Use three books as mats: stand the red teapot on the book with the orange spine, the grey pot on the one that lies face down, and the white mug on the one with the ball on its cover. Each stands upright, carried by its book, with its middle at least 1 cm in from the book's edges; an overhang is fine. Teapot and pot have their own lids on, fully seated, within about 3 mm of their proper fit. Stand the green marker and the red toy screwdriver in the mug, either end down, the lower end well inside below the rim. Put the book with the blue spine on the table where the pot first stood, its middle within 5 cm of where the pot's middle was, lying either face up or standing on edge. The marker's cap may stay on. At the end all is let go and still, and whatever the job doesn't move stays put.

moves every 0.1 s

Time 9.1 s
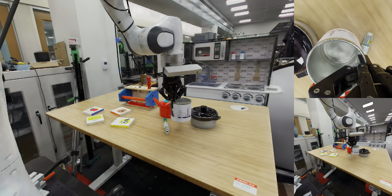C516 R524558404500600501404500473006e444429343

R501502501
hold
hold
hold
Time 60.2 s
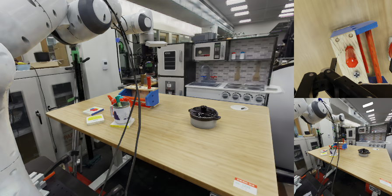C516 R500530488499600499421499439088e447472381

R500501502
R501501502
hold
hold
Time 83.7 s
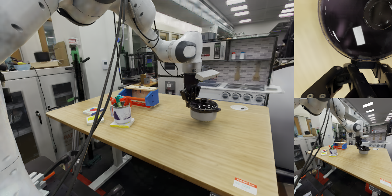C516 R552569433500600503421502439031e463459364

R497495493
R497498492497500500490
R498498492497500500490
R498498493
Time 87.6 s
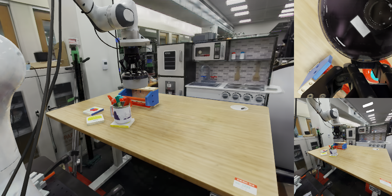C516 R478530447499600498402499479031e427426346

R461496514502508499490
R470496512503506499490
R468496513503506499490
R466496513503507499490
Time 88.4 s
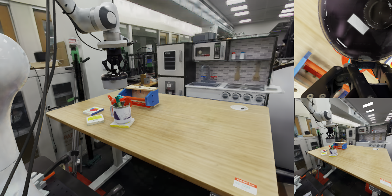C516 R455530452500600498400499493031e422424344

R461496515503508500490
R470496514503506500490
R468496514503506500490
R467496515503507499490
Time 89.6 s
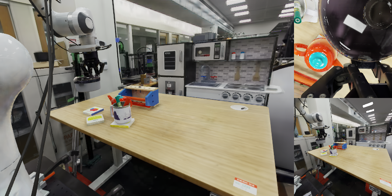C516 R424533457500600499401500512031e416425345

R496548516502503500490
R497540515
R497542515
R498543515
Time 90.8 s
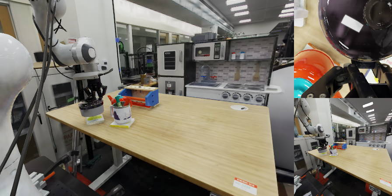C516 R423565457503600498401503512031e414434360

R498523513502502504490
R498519513502502504490
R499517514503502504490
R499516514503501504490
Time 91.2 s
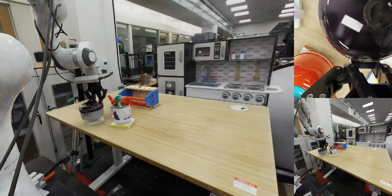C516 R423569458503600498401503512031e413435362

R499516513503501504490
R500517512502501504490
R500516512502501504490
R500513512502501504490
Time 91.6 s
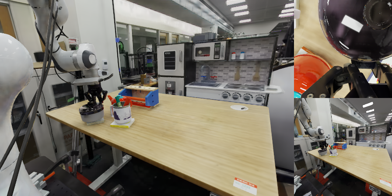C516 R423572458503600498401503513031e413436363

R500510513502501503490
R500508513502501503490
R500507513502501503490e507507508
R501506512502501503490e507507508
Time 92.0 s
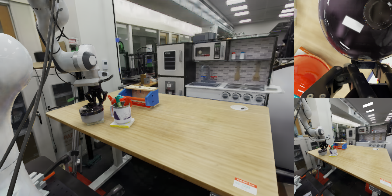C516 R422573459502600499401502514031e414437364

R502505510
R502503507
R500501504
R498500501
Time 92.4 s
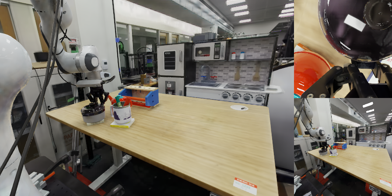C516 R423574461500600500401500514031e415439366

R498499500
R499499498
R499499498
R500499498
R500499498
R500499498
R500499498
R500499498
R500499498
R500499498
R500499498
R500500498
R500500498
R500500498
R500500498
R500500498
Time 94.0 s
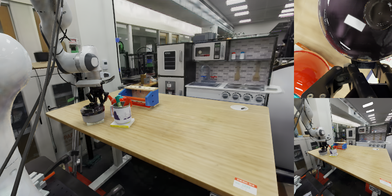C516 R423574461500600501401500514031e415439366

R500500498500500500522
R500500498500500500522
R500500498500500500522
R500499498500500500515
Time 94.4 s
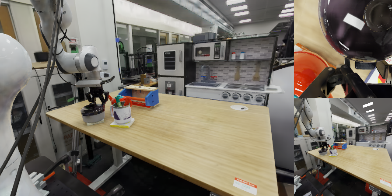C516 R423575461500600500401500514051e415439366

hold
hold
hold
hold
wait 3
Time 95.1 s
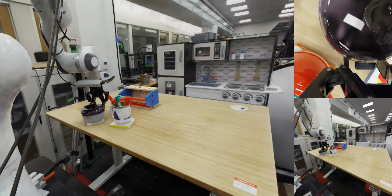C516 R423574461500600500401500514052e415438366

hold
R500492500
R500484500
R499468504500501500536
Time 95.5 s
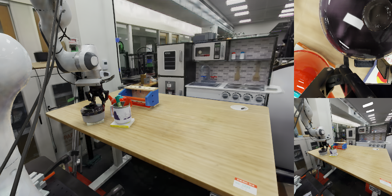C516 R423572461500600501401499514053e415437364

R499455506499503500536
R497444517499507500534
R495438528499511499522
R493441541499514499510
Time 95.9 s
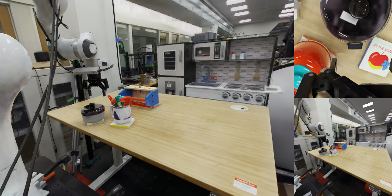C516 R421556464498600501402498520088e415433360

R491448550499515498500
R492474555499516498500
R492497558499516497500
R495517555498514497500
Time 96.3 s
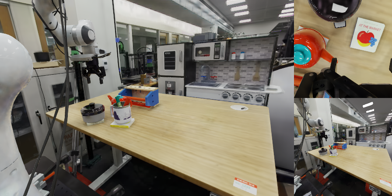C516 R417542476498600502406497534088e414435361

R496539550498513497500
R497550544498513498500
R498553539499512498500
R498541531499510499500
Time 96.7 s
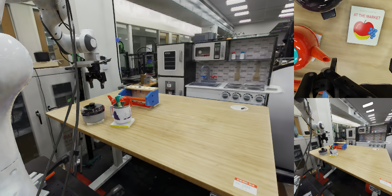C516 R416552484500600499410500543088e412444371

R498535528500508499500
R498529526501507500500
R498527523501507500500
R498526521501507500500
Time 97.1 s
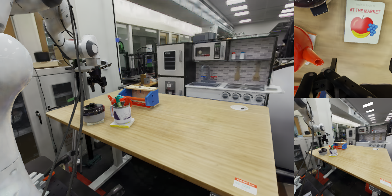C516 R415559487500600499412500548088e411450376

R499525520501506500500
R499522519502505500500
R499521518502504499500
R500520517502504499500
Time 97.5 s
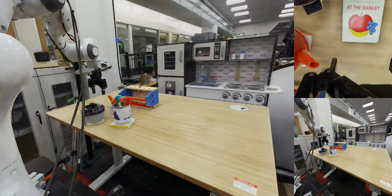C516 R415562489500600499413500550088e411453378

R499520517501505499500
R499521517501505500500
R499519517501504500500
R500517515501503500500
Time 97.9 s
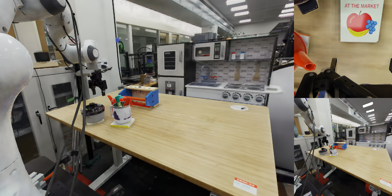C516 R415564490500600499414500552088e411454379

R500515514501503499500
R500513513501503500500
R500512512501503500500
R500512512
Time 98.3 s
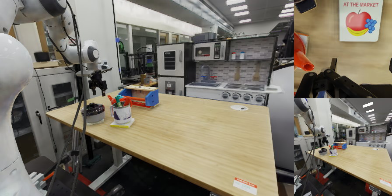C516 R415565491499600499415500553088e411456379

R501511511
R500509509
R500504507
R499500504
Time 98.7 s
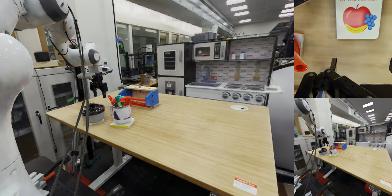C516 R415569494500600500416500554088e410459381

R500497501
R500496498
R501497497
R500498496
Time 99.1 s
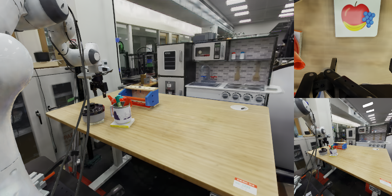C516 R415568494500600500416500554088e410460382

R500498496
R500498496
R500498496
R500498496
R500498496
R500498496
R500498496
R500498496
R499499497
R499499498
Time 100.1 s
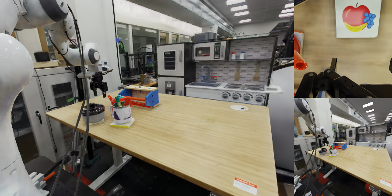C516 R415568494500600500416500554088e410459381

hold
hold
hold
hold
R499508500500499500466
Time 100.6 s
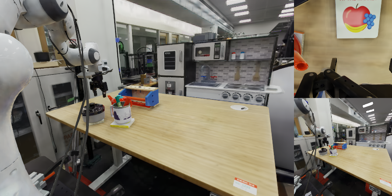C516 R415568493500600500416500554087e410459381

R499516501500499500466
R499527501500499500468
R500537504501499500483
R501541508
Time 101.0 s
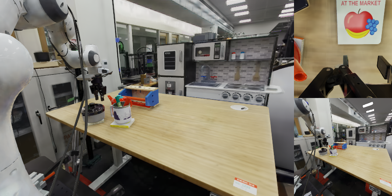C516 R414572491500600498416501554054e410460382

R501542510
R501536511
R501530512
R501520512
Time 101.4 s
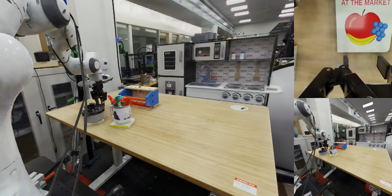C516 R414581490500600498416501554054e410463384

R502513513
R502508513
R502507514
R502507513
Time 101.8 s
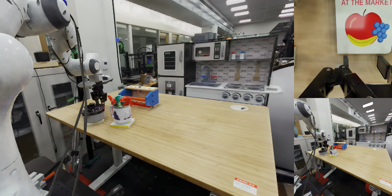C516 R414582491500600498416501554054e410464384

R502507513
R502507512
R502507509
R498503502
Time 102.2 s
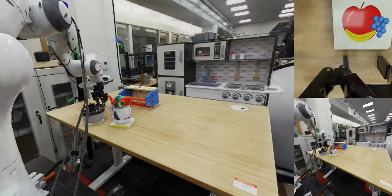C516 R415584493500600500416500554054e410466385

R494499494
R490494486
R487491480500501500500
R483491470
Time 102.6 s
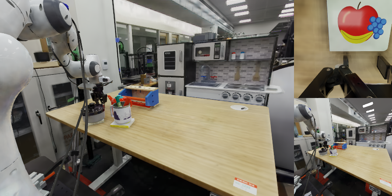C516 R413585493499600501415499553054e409466385

R479490461
R475488454
R473487449498503499500
R473487445498503499500
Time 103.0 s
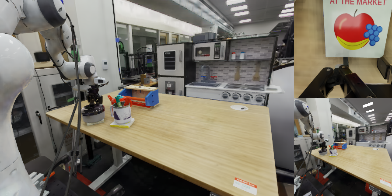C516 R406586487499600501415498552054e406461382

R473487444498503499500
R475487444498503499500
R476487444498503499500
R478488446499503499500
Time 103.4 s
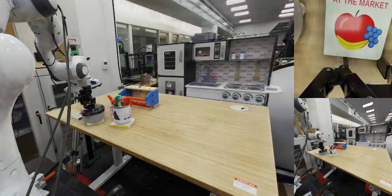C516 R398585477499600501415499552054e403454378

R480489449499503499500
R484489455499503499500
R487490459499503498500
R490490464499503498500
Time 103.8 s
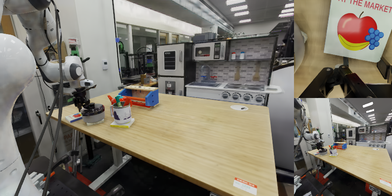C516 R392585469499600501415499553054e401450374

R492490467499503498500
R494491470499502498500
R496490472
R497490473
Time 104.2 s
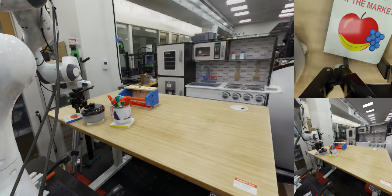C516 R390586466499600500415499553054e400448372

R496491473500503498500
R496491472500503498500
R496491473499502498500
R498491474
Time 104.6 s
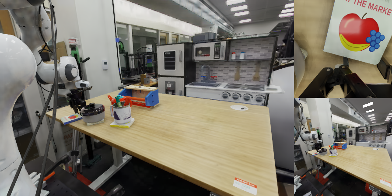C516 R388586464499600501415498553054e399447372

R499491477
R501491479499502498500
R501491479499502498500
R501491480499502498500
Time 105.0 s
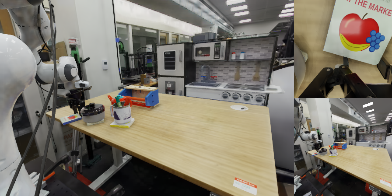C516 R388585463499600501416499554054e399446371

R502491481
R503493484
R505497488
R505501492
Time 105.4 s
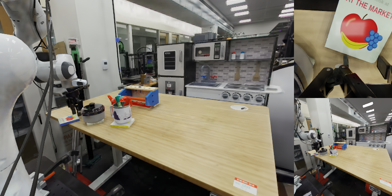C516 R388582459500600500416500555054e399443368

R505504497
R503504501
R502504502
R501504502
R501504502
R501504502
R501504502
R501504502
R500504502
R500504502
R500504502
R500504502
R500495502500499499500
R500486502501498498500
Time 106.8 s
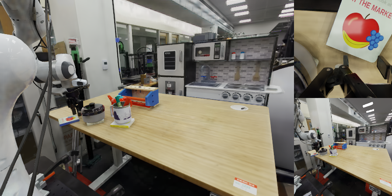C516 R389582458501600500416500554054e399442367

R498476498504494494500
R493466493507491490500
R486463485509488486500
R479464476510486485500
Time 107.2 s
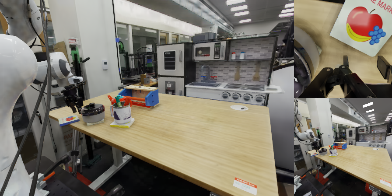C516 R389578459514599506412510546054e395441364

R477468469510485485500
R479472467509484485500
R482475467508484485500
R483477468507485485500
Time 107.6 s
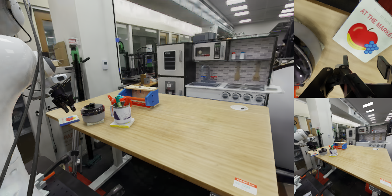C516 R383574452532593519408525532054e387436355

R483478470506485484500
R483480470506486483500
R484482470504487482500
R483483471504488482500
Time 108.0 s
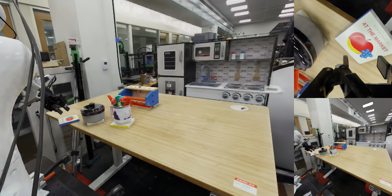C516 R378571446546583531411542519054e381435348

R483486473503488481500
R484488475503488480500
R484493477502489479500
R484498480502489478500
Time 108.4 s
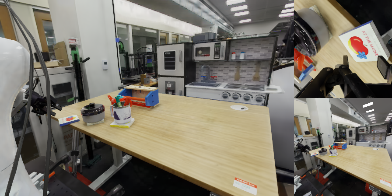C516 R373569439558571540420559510054e374436342

R483504483501490477500
R481507486502490476500
R480509490502491475500
R480510492501491475500
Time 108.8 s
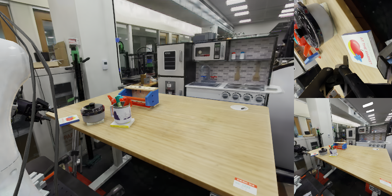C516 R369571433568555547436577503054e365441338

R484512495501492474500
R487513498500492473500
R492521504499493471500
R500500500500500500500
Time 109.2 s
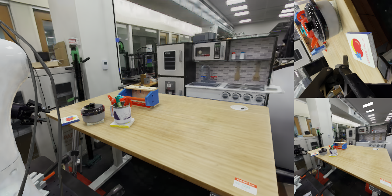C516 R367569430573547551445584502054e361444337

R500500500
R499500498
R499499498
R498498498
R498497498
R498496498
R498495498
R498494498
R498494498
R499497499498499500500
R501500499496499500500
R502502499495498501500
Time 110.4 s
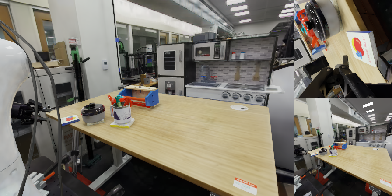C516 R367569430572546551445584502054e362444337

R503505500493498501500
R505508501491497501500
R507509501490497501500
R508510502490497501500
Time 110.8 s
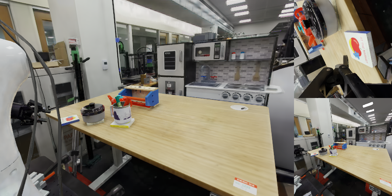C516 R366570431571548551445584498054e362444337

R509511503490497502500
R500500500500500500500
R500500500
R500497499
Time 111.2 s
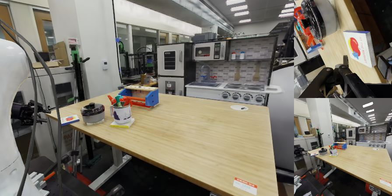C516 R366571431571549552445583497054e362444337

R500498499
R500498499
R501496500497500503510
R503495501494501507510
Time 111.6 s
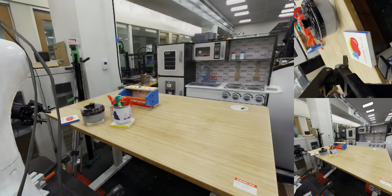C516 R366571431571549552445583497059e362443337

R504494502492501509509
R506493502488501512500
R508492500485500513500
R507491496486500512500
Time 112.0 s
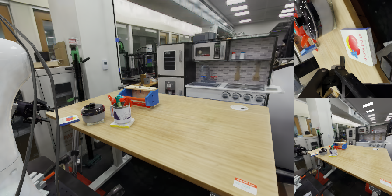C516 R368571435567556549439579493064e365442340

R506494491487500510500
R505497487488499508500
R502500485489499507500
R502503485489499506500
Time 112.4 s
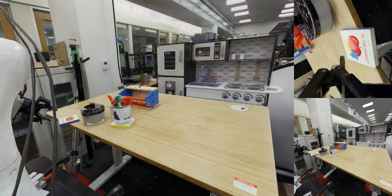C516 R370571436563562546436576487064e369439342

R502504486490499505500
R501503487491499504500
R501503488491499504500
R501504489491498503500
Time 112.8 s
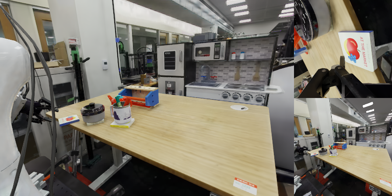C516 R371573436562564545436575483064e370439342

R500504489491498503500
R501506490491498503500
R501507491491498503500
R501507492492498503500
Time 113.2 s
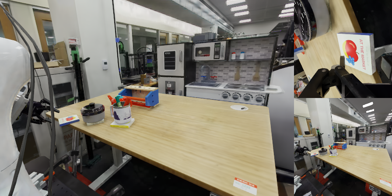C516 R372574436561565544437574478064e370439343

R501508493492498503500
R501509493492498502500
R500509494492498502500
R500510494492497502500
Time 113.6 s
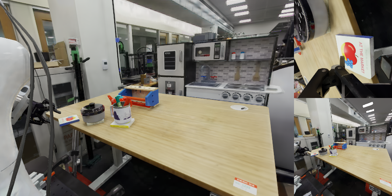C516 R373576436561567543437574475064e371440344

R500511495493497502500
R499509496493497502500
R500509496493497502500
R500509497493497502500
